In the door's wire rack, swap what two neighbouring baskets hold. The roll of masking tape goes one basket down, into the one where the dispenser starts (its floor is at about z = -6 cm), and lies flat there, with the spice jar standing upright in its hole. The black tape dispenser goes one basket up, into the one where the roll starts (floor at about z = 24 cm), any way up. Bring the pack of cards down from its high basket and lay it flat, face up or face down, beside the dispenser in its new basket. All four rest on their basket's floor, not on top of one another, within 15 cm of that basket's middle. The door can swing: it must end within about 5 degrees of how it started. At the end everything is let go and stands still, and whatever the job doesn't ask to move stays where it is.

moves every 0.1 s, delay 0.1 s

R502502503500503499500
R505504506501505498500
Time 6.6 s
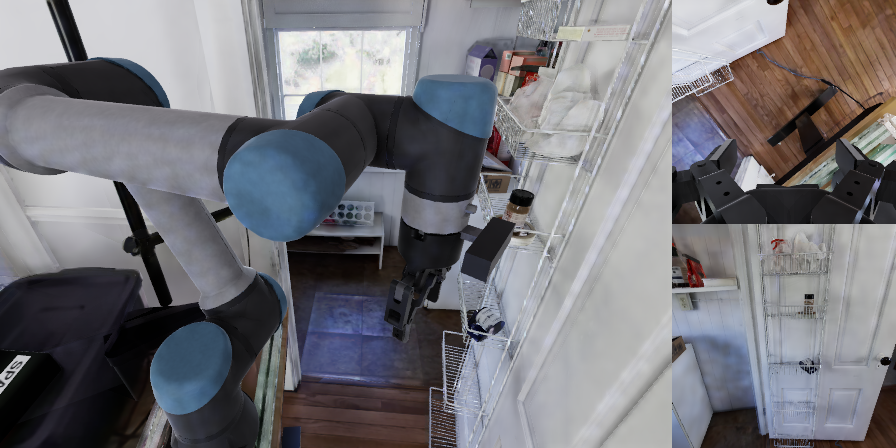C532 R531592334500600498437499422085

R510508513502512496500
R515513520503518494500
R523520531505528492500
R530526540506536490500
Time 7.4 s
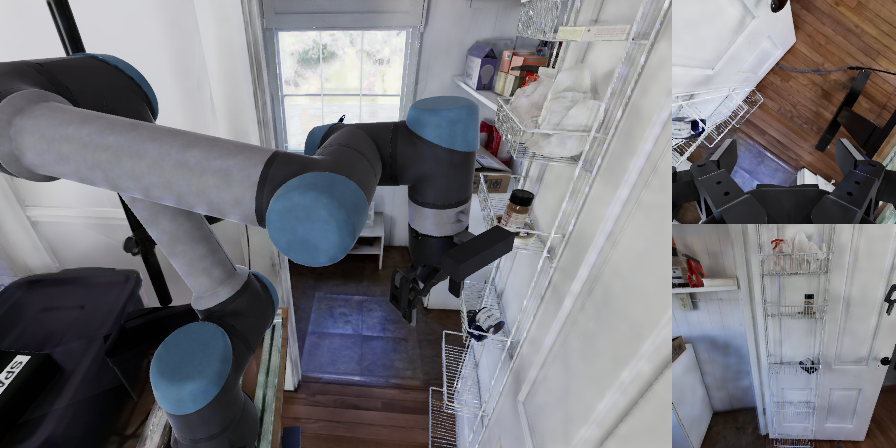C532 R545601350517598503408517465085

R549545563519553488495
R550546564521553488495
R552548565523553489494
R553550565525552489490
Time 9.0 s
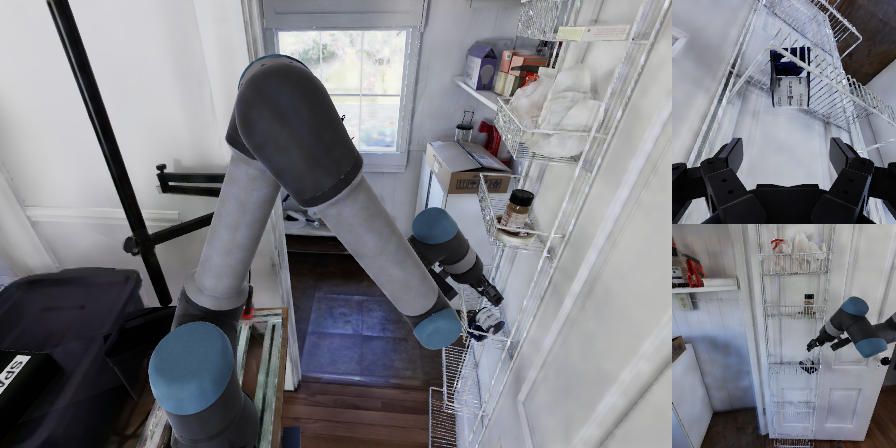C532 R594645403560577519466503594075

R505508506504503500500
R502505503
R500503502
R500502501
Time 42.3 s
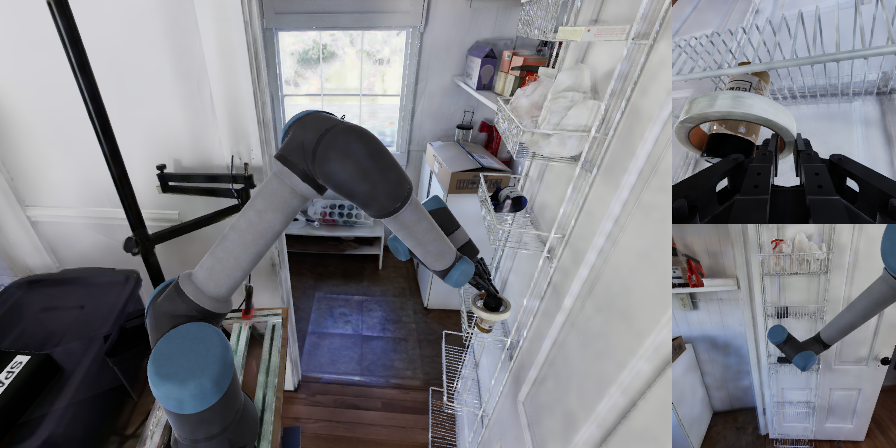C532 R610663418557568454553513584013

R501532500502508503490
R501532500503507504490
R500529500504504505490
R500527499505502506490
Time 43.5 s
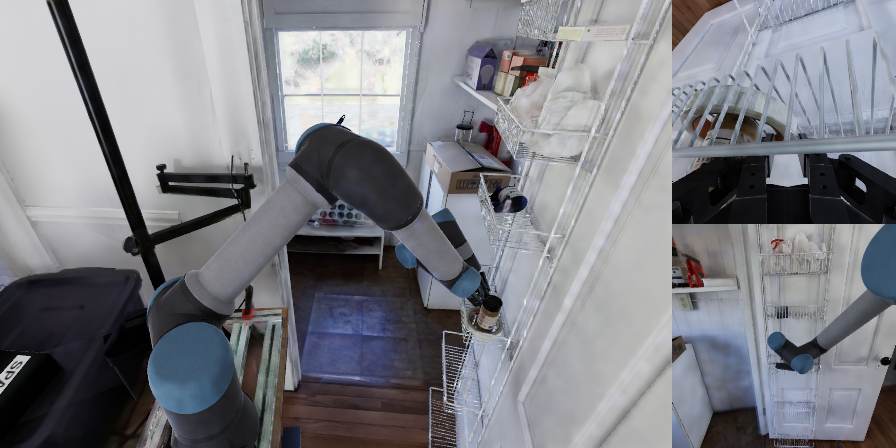C532 R610675418549575455558512581022

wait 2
R500499500
R500497501
R500491503501500499500
R501484504502499498500
R498473507503499497500
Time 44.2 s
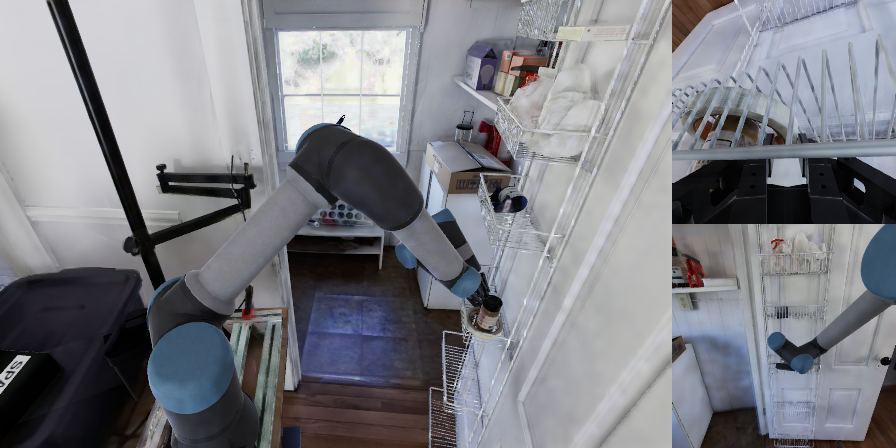C532 R610674418548575455557512581022

R496464509504498495500
R486456512505498493500
R477451515505498491500
R466444513506498488509
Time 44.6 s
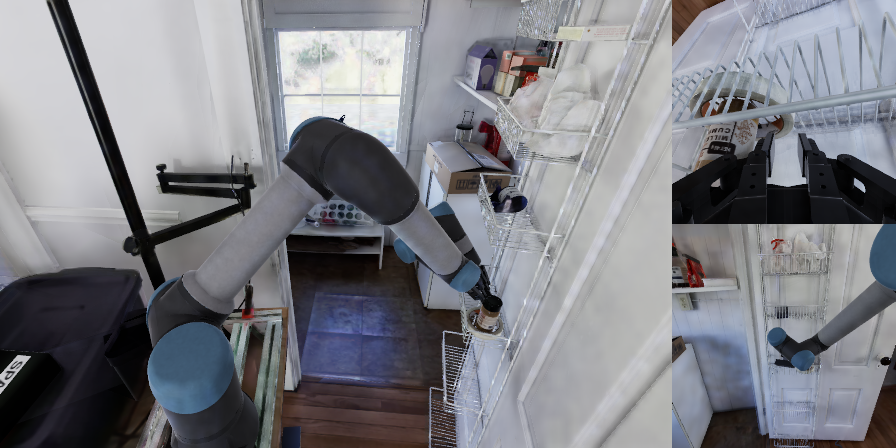C532 R607666420552574458557506582022

R459438510507497486509
R450424501509497483519
R445412493512496481519
R440402486514496479513
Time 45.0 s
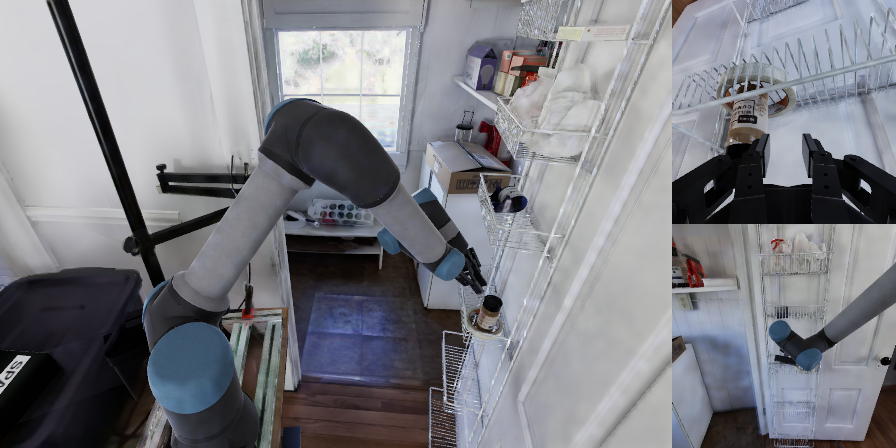C532 R598652421561571464555496583031

R437396482516495479511
R435392480518495479500
R434391479520494479500
R445387475522493480500
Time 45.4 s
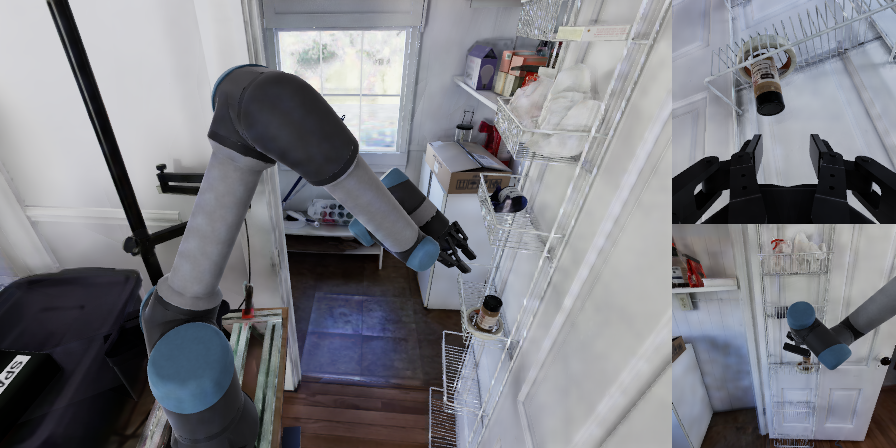C532 R582624416575562477548472583042

R455383472523492480500
R468381468525492482500
R476379465526492483500
R481378463528491485500
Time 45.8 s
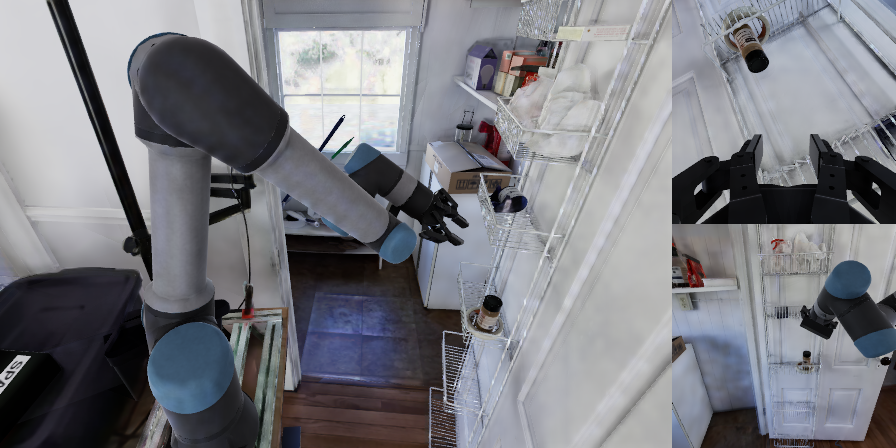C532 R574600410584554492539452579042

R483378462529490486500
R482378461530489487500
R480378461530488489500
R483378460531488491500
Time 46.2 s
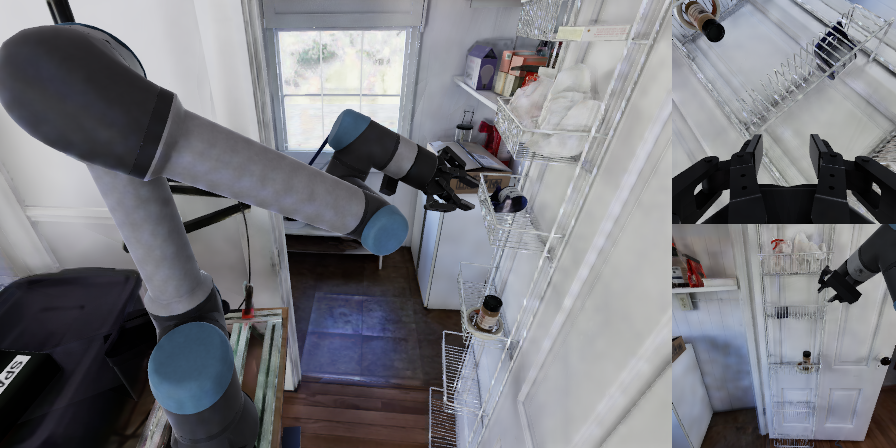C532 R571571401589544511526430567042

R486379459532487493500
R496380457533486495500
R504380455534485497500
R510381454534485499500
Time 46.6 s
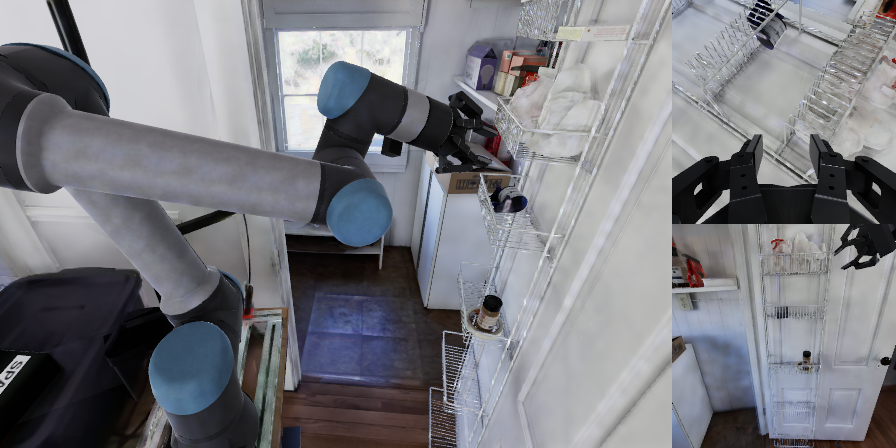C532 R570542391588534532516414548042

R513381452534484501500
R513390455531485502500
R511399458528485503500
R508420467522488503500
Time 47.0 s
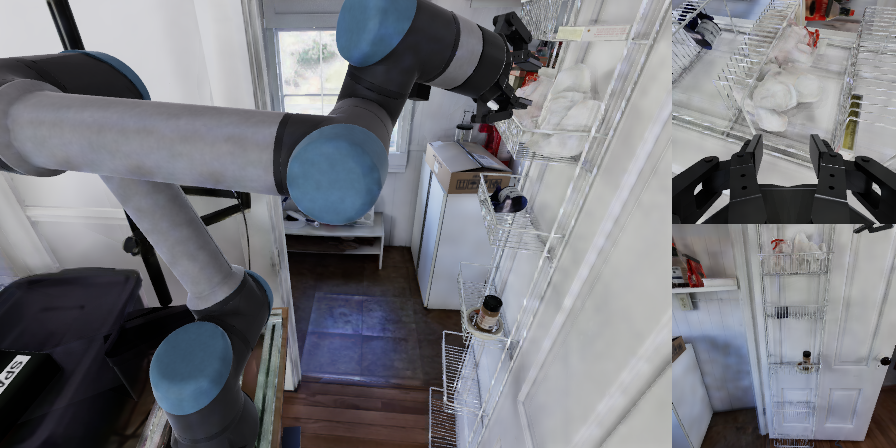C532 R574513379582523553513403522042

R506438475517490503500
R503459484511494502500
R502475491507496501500
R500486495503498500500
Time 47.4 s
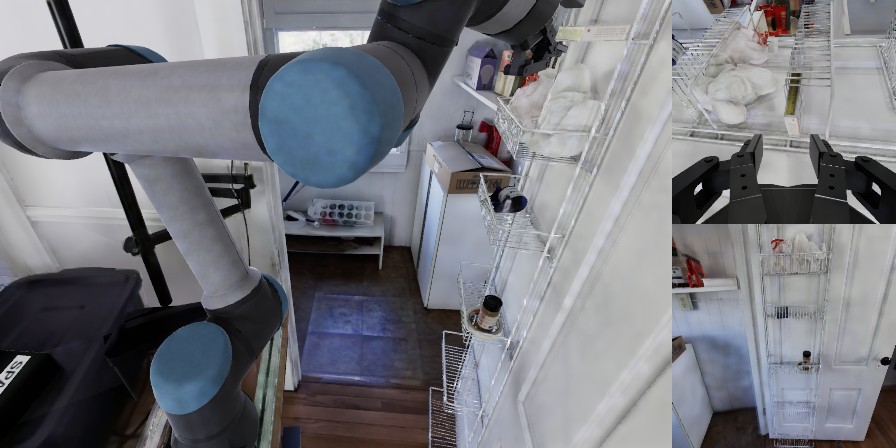C532 R576502374578518560514402512042

R500493498
R499496499
R499498500
R499498500
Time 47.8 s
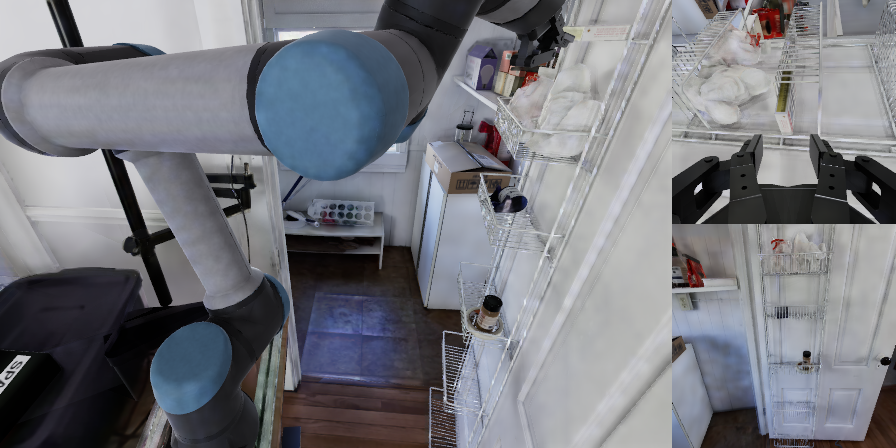C532 R576500373577518561514402511042

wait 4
R507503507502500499500
R516507513503500497500
R533514525506500494500
R548520536508500491500
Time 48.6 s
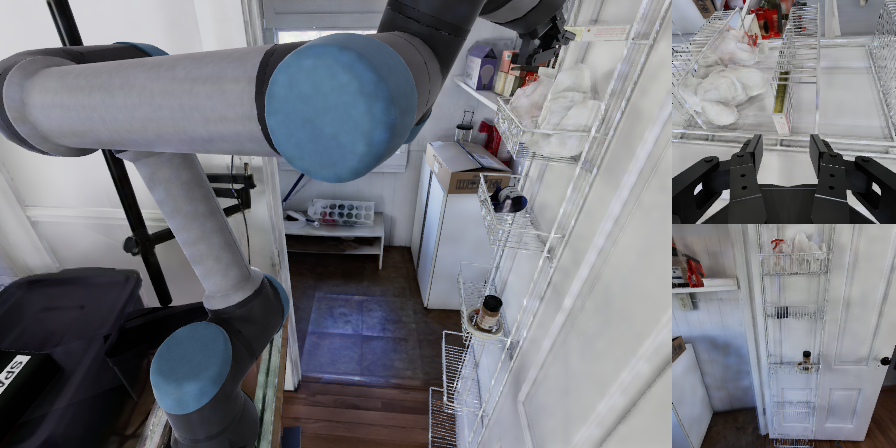C532 R578500375578515561512401510042

R552519539509499490500
R551516540509499490500
R541511533507499492500
R531507526506499494500
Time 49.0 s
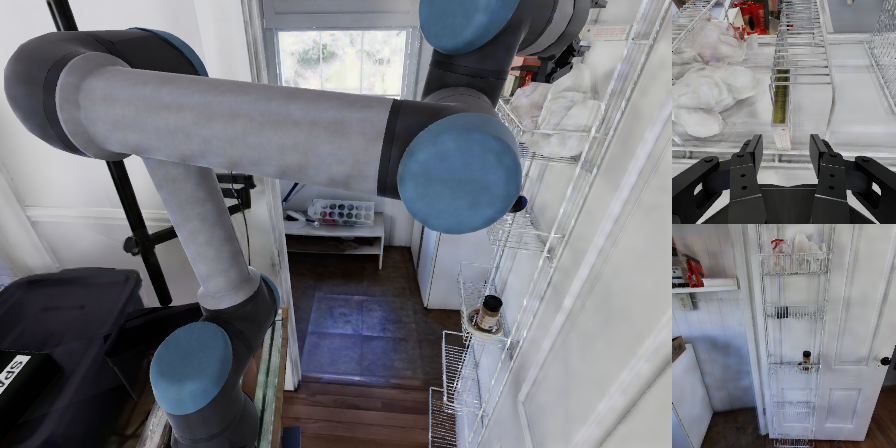C532 R590504384578505562503400503042

R521505518504500496460
R514503511502500498460
R508502506501500499460
R505502504
